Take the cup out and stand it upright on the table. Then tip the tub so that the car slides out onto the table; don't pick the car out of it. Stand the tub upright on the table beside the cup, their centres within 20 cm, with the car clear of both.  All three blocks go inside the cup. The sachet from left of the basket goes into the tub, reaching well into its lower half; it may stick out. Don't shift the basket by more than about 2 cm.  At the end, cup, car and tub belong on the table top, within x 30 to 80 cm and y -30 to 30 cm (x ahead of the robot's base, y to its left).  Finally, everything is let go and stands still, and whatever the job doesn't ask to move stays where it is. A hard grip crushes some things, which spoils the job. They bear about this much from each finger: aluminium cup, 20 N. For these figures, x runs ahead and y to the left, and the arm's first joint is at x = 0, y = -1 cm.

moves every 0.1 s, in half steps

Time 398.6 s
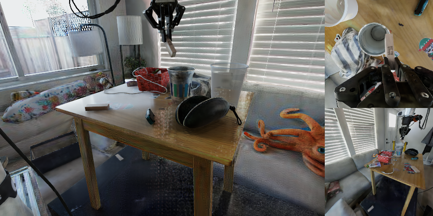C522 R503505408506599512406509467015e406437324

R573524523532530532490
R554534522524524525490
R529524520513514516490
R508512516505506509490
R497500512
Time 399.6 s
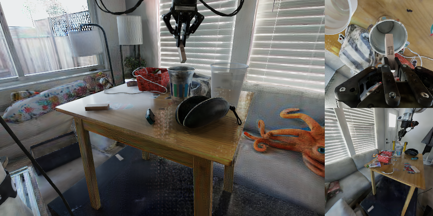C522 R512509411495597526402501479015e415438328

R494502500
R497500497
R498502495
R500500496
hold
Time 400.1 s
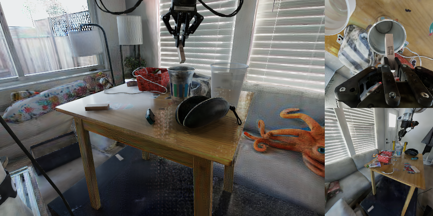C522 R511509411494597525402499480015e415438328

hold
hold
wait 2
R502526501
R502550501
R502588501
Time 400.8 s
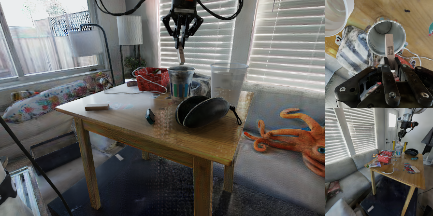C522 R511512411493597524402498480015e416438328

R504614501
R502620501
R500614500504498495490
R501590498505498493490
R499570497505498493490
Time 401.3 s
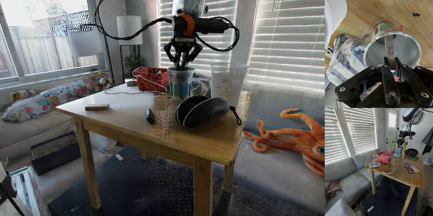C522 R512532411492597524402496482015e420439331

R500540496505496493490
R499520497505496493490
R501506498505496493490
R501502498505498493490
R501502498505498493490
